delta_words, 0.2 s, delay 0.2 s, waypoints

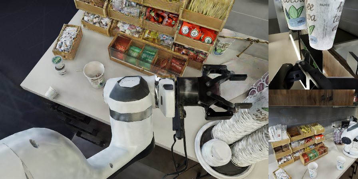R 268 446 230, 99 -15 -8, 7 -6 100, 71. Camera 848, 0 88 47, 100 0 0

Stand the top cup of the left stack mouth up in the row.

R right 50 near 8 tipaway 0 open 1
